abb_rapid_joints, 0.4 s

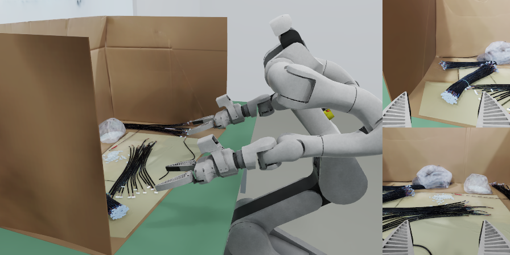R joints -127 3 8 -163 5 -17 6, 348 -254 164, 93 1 -36, 1 -100 0, 119. L joints 127 -4 -9 -164 -6 17 -7, 352 258 176, 94 -1 -34, -1 -100 1, 119. Base. Camera 92 1244 718, 16 -93 -34, -99 -17 0
T_ROB_R: MoveAbsJ [-127.1,2.8,7.7,-163.4,4.7,-17.5,5.7], vmax, fine, tool0;
T_ROB_R: g_MoveTo 118.7;
T_ROB_L: MoveAbsJ [126.8,-3.8,-8.8,-163.8,-5.8,16.7,-6.8], vmax, fine, tool0;
T_ROB_L: g_MoveTo 118.8;
Set_base [0.0,0.0,0.0];

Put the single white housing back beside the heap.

Set_base [18.0,7.6,0.6];
